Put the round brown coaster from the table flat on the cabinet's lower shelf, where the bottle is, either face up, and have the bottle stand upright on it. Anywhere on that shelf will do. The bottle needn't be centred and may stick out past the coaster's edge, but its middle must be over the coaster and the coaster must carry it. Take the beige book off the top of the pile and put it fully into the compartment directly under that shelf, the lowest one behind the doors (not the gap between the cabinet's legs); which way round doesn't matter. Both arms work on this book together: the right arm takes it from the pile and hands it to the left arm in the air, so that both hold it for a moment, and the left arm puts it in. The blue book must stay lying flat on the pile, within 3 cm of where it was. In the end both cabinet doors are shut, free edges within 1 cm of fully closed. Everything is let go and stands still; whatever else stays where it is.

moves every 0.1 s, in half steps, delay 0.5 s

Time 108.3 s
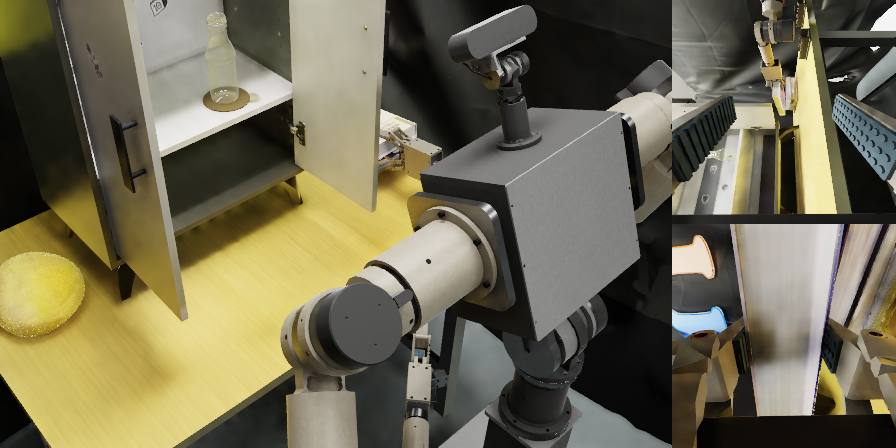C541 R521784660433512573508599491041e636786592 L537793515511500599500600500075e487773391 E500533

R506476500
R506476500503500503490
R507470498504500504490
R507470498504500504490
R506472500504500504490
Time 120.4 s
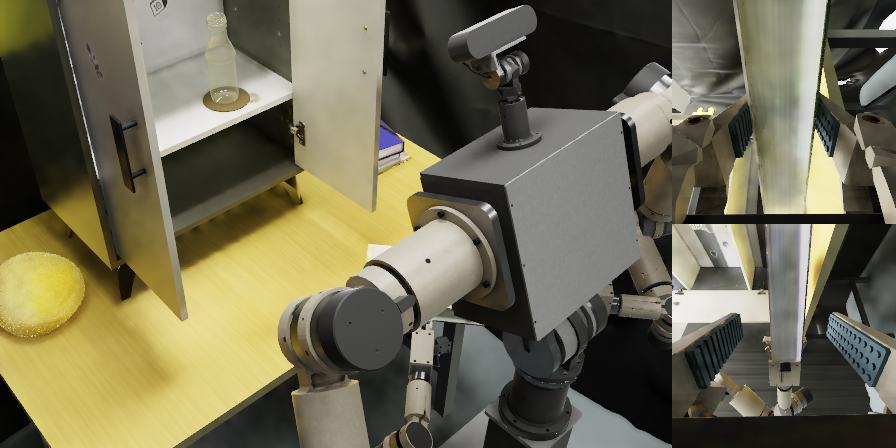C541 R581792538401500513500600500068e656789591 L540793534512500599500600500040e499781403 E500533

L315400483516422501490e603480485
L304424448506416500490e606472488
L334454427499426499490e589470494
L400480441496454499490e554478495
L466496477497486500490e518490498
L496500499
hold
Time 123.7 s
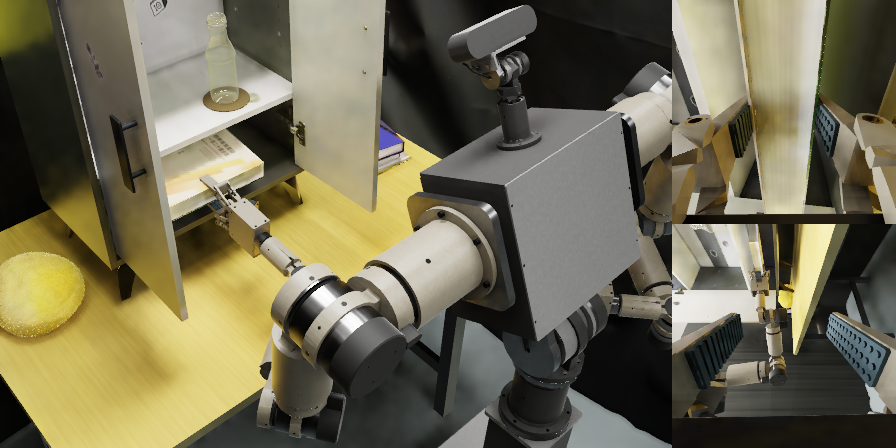C541 R581791538401500513500600500068e656789591 L428761585434490574493599507040e473784464 E500533

L500524500497500497490
L500528500496500496490
L499526499496500496490
L499526499496500496490
L500528500496500496490
L500526500496500496490
L500526500496500496490
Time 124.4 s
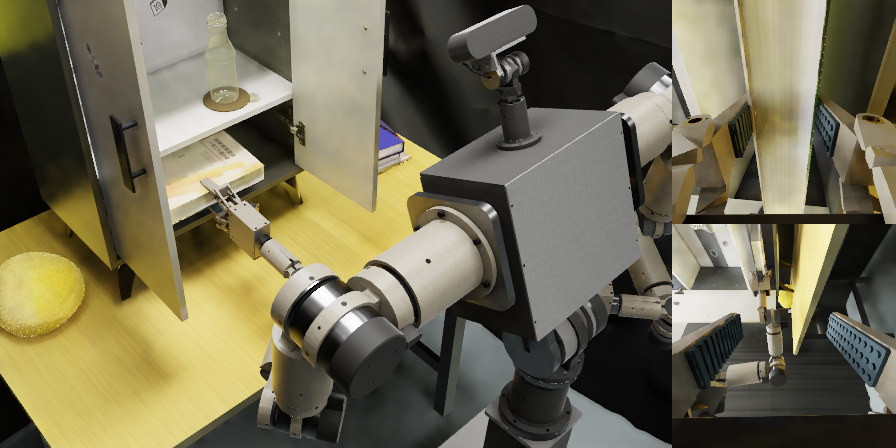C541 R581791538401500513500600500068e656789591 L428765585434492574495600506040e473784464 E500533

L500514500
L500508500
L500510500
L499510499499500499490
L499510499
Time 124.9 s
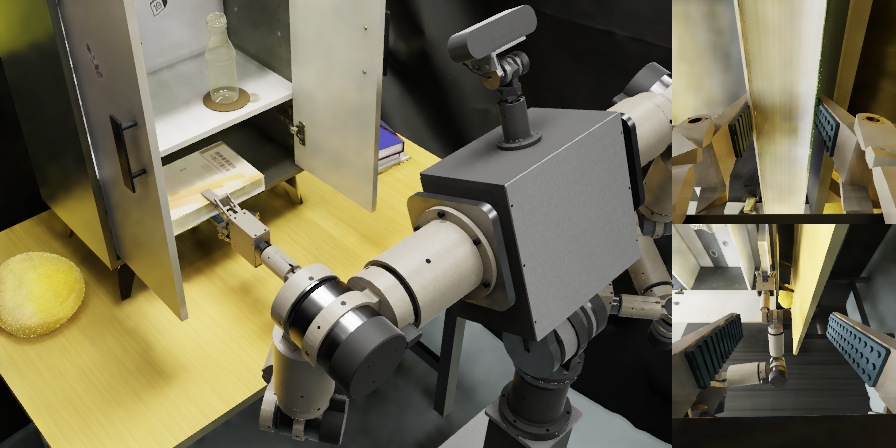C541 R581791538401500513500600500068e656789591 L428772585433498575499600501040e474785463 E500533

L500512500
L500516500
L500508500500500500517
L500500500500500500517
L499500499500500500515
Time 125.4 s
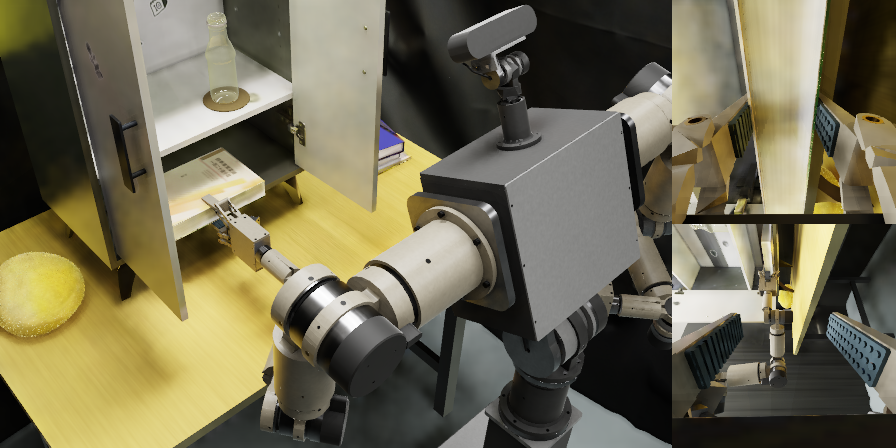C541 R581791538401500513500600500068e656789591 L428775585433500575500600500040e474785463 E500533

hold
hold
hold
hold
L508500491
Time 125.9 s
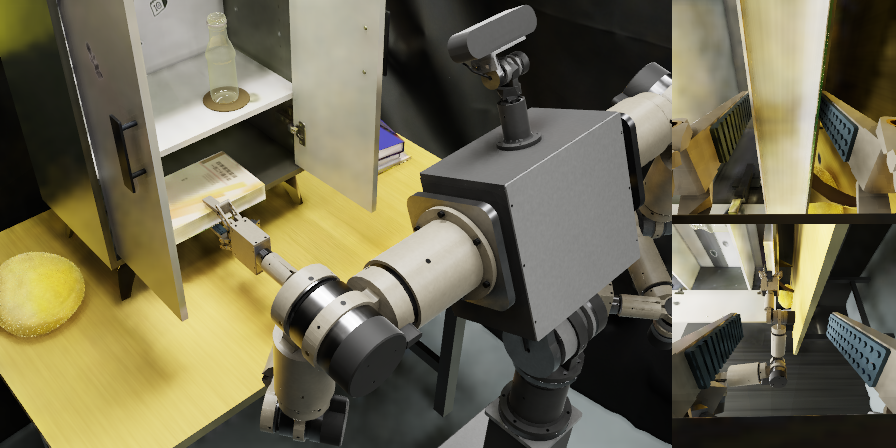C541 R581791538401500513500600500068e656789591 L428777586434500575500600500054e474785463 E500533

L516500482
L519500479
L519500479
L519500479
L518500481
L518502481e526510480
L518502481e528510482
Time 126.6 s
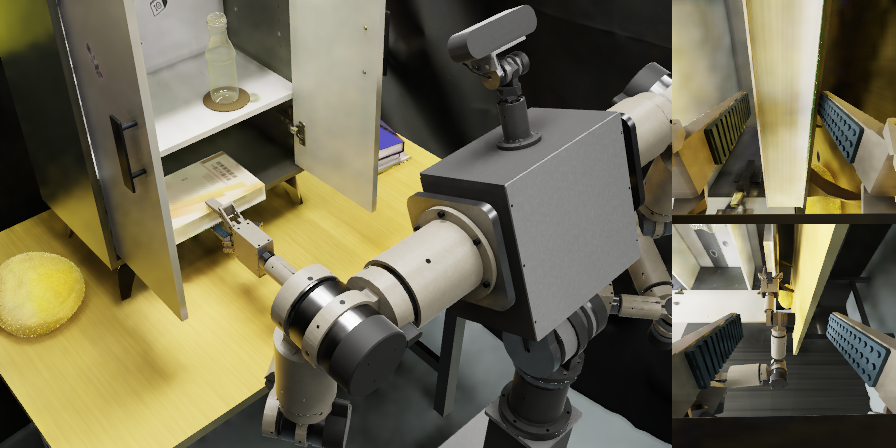C541 R581791538401500513500600500068e656789591 L431777582433500575500600500056e476786460 E500533

L508502488500500500460
L501500499500500500460
L500498500500500500462
L500498500500500500481
L500500500500500500495
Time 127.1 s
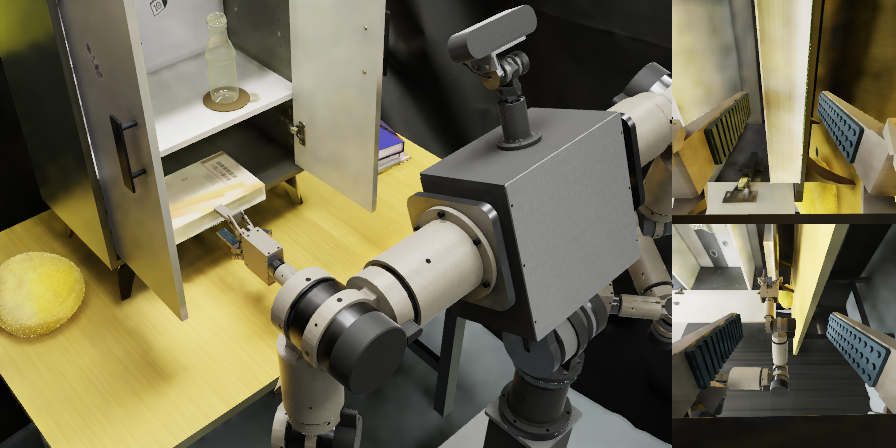C541 R581791538401500513500600500068e656789591 L436778577433500575500600500056e480788456 E500533

hold
hold
hold
L492494509
L485490516
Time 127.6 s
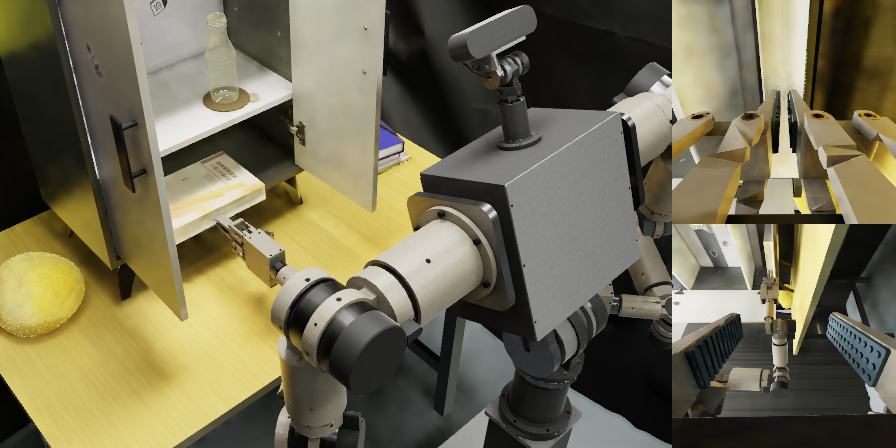C541 R581791538401500513500600500068e656789591 L436778577434500575500600500006e481789455 E500533

L482488516
L489492512
L488496513
L482498519
L481498521
L489498512
L489498512
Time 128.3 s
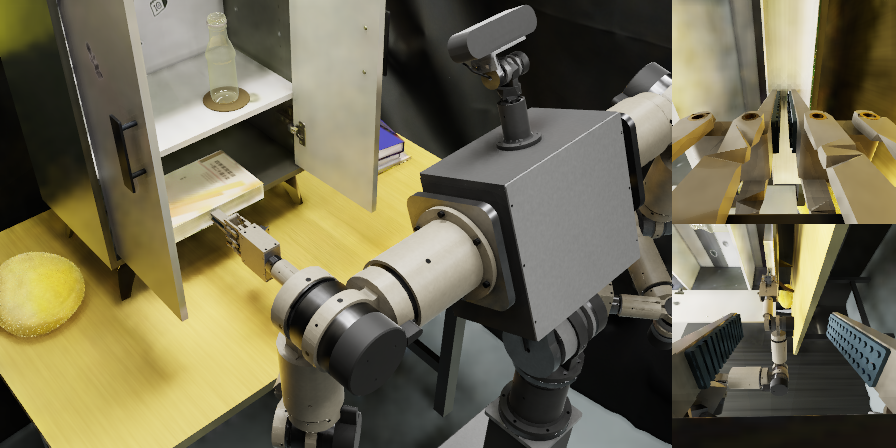C541 R581791538401500513500600500068e656789591 L433776580434500575500600500005e479788458 E500533

L484498518
L482498519
L489498512
L489498512
L484498518
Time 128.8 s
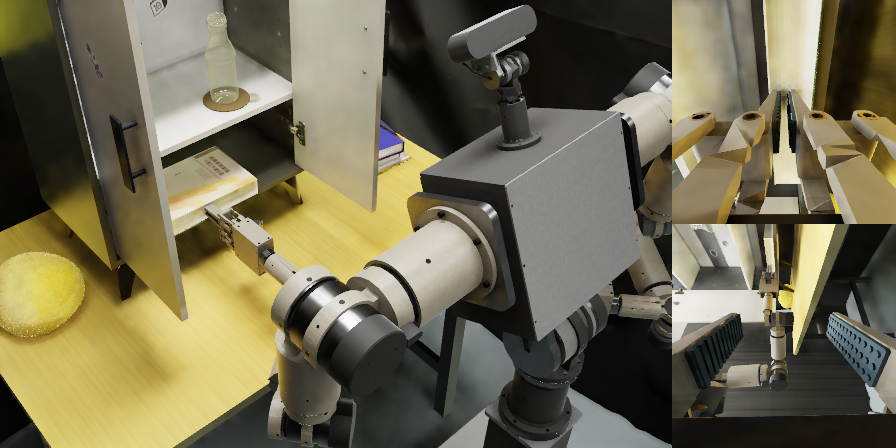C541 R581791538401500513500600500068e656789591 L429776584434500575500600500005e477786461 E500533

L481498521
L489498512
L489498512
L484500518
L482498519
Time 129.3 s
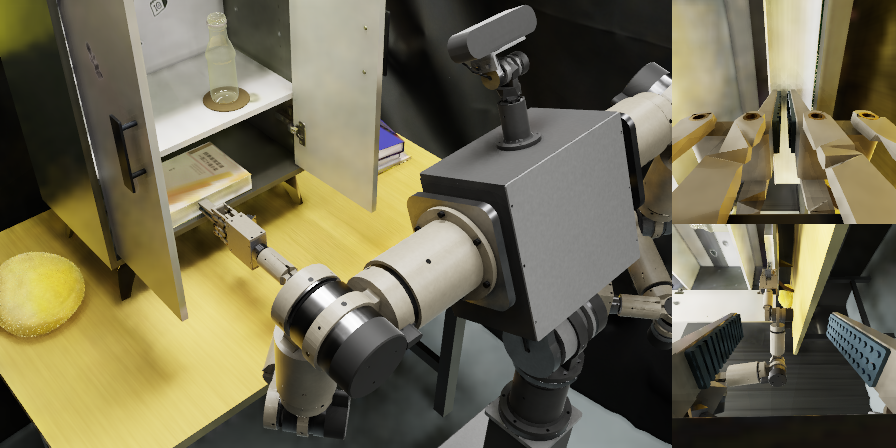C541 R581791538401500513500600500068e656789591 L425776588434500575500600500005e475784465 E500533

L489498512
L500486500
L505476494
L508476494
L510476493
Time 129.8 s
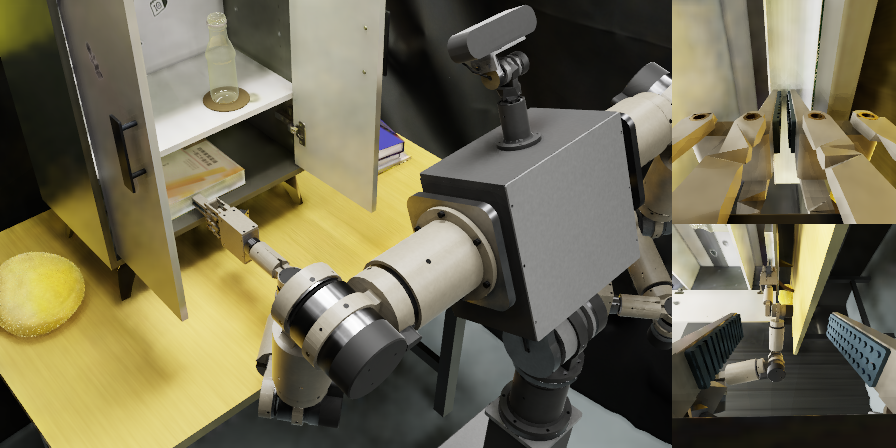C541 R581791538401500513500600500068e656789591 L421776593433500575500600500004e473782469 E500533

L505486494
L504486496
L505478494
L508476494
L510476493
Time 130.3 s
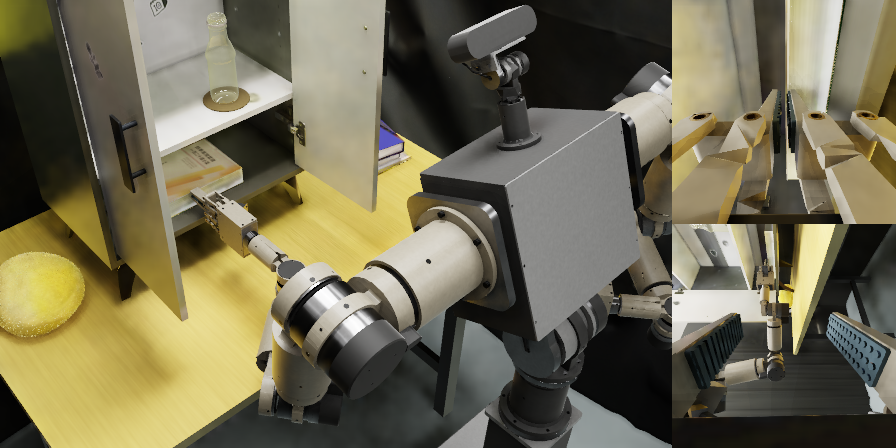C541 R581791538401500513500600500068e656789591 L422770591433500575500600500004e473782469 E500533

L505484494
L501496499
hold
hold
hold
